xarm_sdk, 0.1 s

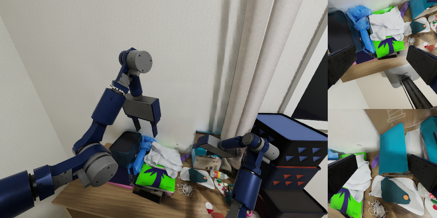R 601 -221 139, 61 26 -74, -12 -90 -42, 86. L 530 77 320, 18 -10 -98, -47 -88 1, 86. Base. Camera 106 0 621, 91 0 -41, 0 -100 1
right.set_servo_cartesian([601.0, -221.3, 138.6, -150.7, -31.3, -23.9])
right.set_gripper_position(850)
left.set_servo_cartesian([530.2, 76.6, 320.4, 179.7, -12.0, -27.9])
left.set_gripper_position(850)
base.move(0.0, 0.0, 0.0)

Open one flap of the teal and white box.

right.set_servo_cartesian([600.9, -218.7, 138.7, -150.8, -31.5, -23.7])
left.set_servo_cartesian([530.2, 76.7, 320.3, 179.7, -12.0, -27.9])
base.move(-0.1, 0.0, 0.0)
